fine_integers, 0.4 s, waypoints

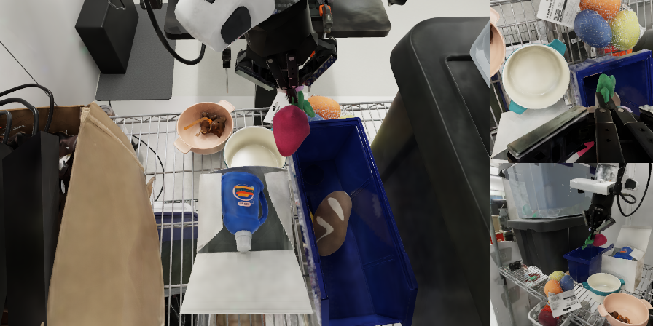R 709 7 233, -4 29 -96, 10 95 29, 1. Camera 994 -61 571, -45 0 -89, -1 100 1
70860,730,23273,-1382,-30483,-4514,136

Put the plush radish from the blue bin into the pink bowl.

65249,-8469,20442,-7252,-27555,-8262,41
